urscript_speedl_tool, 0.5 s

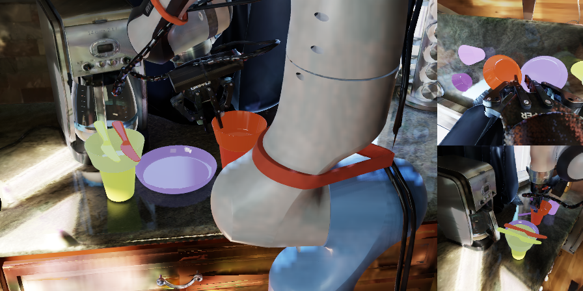R -13 502 958, 25 97 8, -93 26 -25, 26. Camera 639, 0 50 87, 100 0 0

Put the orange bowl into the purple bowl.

speedl(in_tool([0.000, -0.001, 0.002, -0.01, 0.01, 0.00]), a=5)
rq_move(254)
